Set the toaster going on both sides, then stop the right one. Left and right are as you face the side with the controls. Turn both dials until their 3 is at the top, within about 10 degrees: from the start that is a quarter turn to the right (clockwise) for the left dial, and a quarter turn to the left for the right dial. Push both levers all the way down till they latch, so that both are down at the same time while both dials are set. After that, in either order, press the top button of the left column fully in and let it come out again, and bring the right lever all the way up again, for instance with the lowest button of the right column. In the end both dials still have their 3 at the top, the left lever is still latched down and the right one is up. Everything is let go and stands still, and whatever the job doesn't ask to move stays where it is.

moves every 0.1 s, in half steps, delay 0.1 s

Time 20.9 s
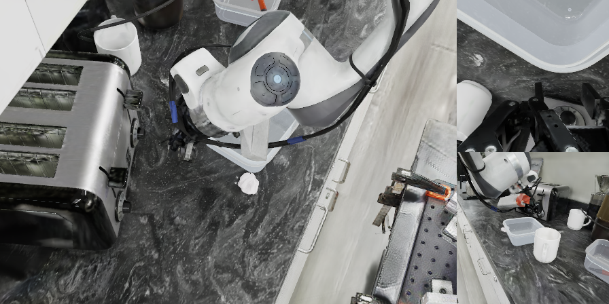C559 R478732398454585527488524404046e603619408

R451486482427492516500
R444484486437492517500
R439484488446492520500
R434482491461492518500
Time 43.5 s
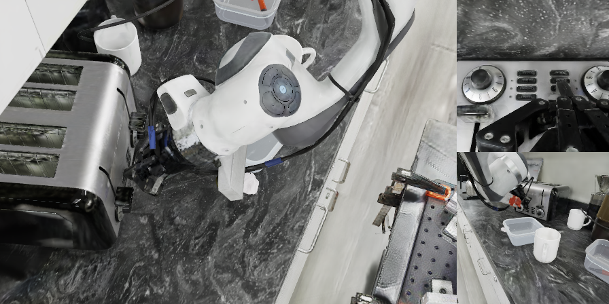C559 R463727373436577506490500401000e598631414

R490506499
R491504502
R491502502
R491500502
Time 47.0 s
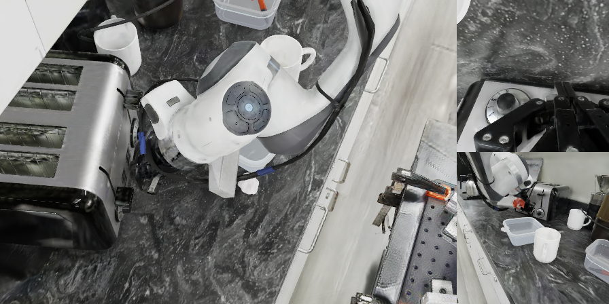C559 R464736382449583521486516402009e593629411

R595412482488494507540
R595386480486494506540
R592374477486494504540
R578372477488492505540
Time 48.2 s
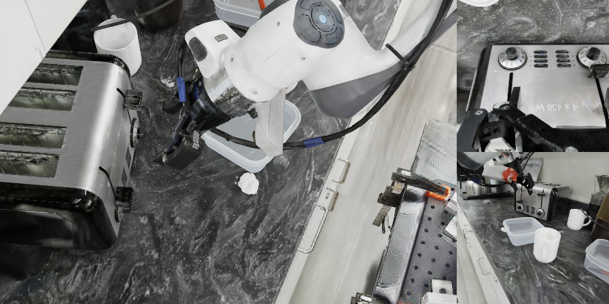C559 R477705377441581505491499400089e619616408

R516500503
R508500502
hold
hold
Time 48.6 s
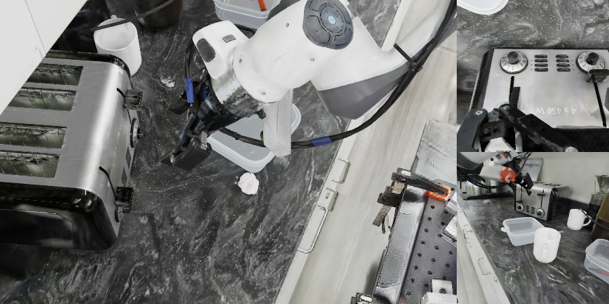C559 R480705378442581505491500400089e621614406

R496498499
R496498499
R496498499
hold
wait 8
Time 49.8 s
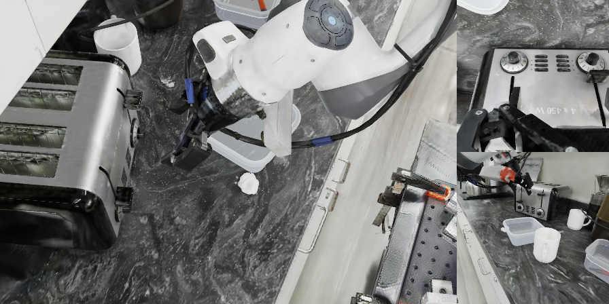C559 R480705378442581505491500400089e621613405

hold
hold
hold
hold
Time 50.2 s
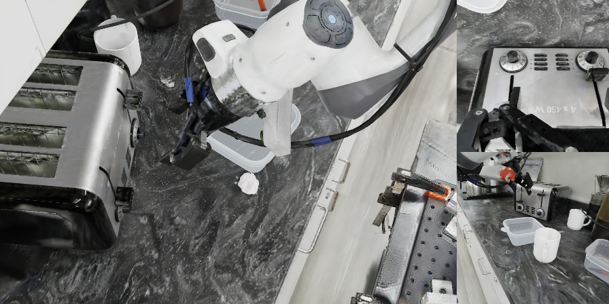C559 R480705377441581505491500400089e621613406

hold
hold
hold
hold
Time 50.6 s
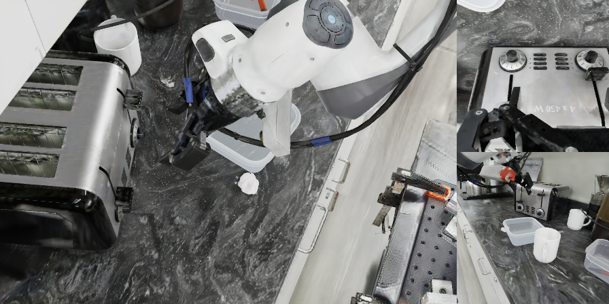C559 R480705377441581505491499400089e621613406

hold
hold
hold
hold
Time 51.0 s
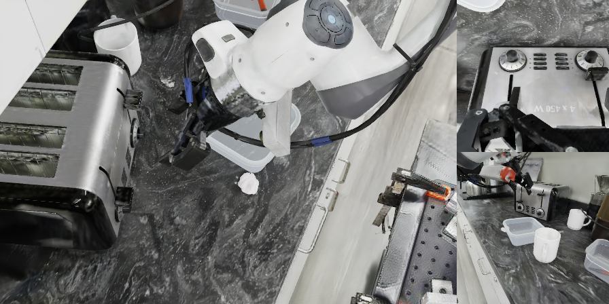C559 R480705377441581505491499400089e621613406

hold
hold
hold
hold
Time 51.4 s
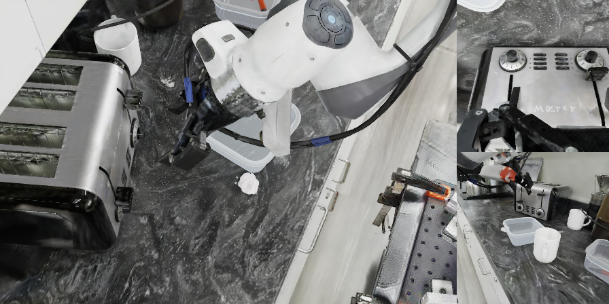C559 R480705377441581505491499400089e621613406

done
